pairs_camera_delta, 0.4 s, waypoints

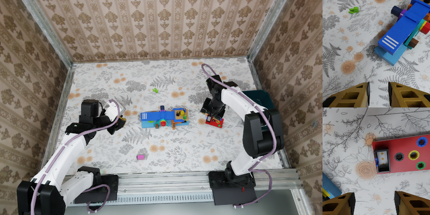R 239 36 959, -3 43 90, 89 43 -18, 43. L -179 50 885, 56 -12 82, 69 62 -38, 21. Camera 939, -2 -49 -87

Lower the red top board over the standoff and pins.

R: position x=+8 y=+3 z=+17 rotation rx=+4.6 ry=+2.7 rz=-8.6 grip=+1 | L: position x=+0 y=+0 z=+0 rotation rx=+0.3 ry=+0.0 rz=+0.3 grip=-1
